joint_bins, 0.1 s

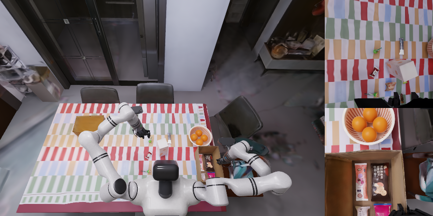R joints 4 34 -104 -115 -83 -73 205, 200 -383 217, 3 3 -100, 0 -100 -3, 4. L joints -79 -58 120 79 69 97 -234, 333 118 358, 0 -25 -97, 0 -97 25, 30. Camera -111 26 1373, 55 -1 -84, 0 -100 1

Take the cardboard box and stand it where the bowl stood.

126 135 122 132 119 132 125 0 128 128 128 128 128 128 128 120
